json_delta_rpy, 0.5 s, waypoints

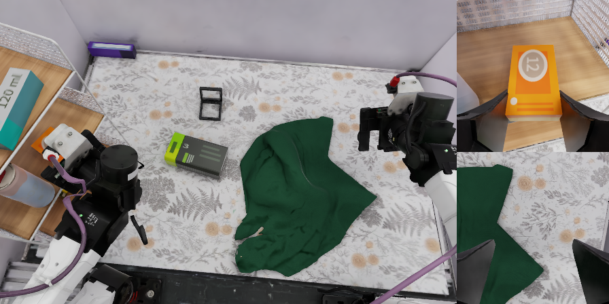R 413 -306 202, 72 0 -70, 14 -98 15, 92. L 258 389 276, 48 87 -9, 87 -49 0, 55. Camera 54 50 854, 39 2 -92, 8 -100 2

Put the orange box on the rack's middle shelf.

{"right": {"rotation": {"roll": 0.0, "pitch": -0.1, "yaw": 0.0}}, "left": {"position": {"x": 0.0, "y": 0.6, "z": -0.4}, "rotation": {"roll": 0.0, "pitch": -0.1, "yaw": 0.3}, "grip": 0.76}}
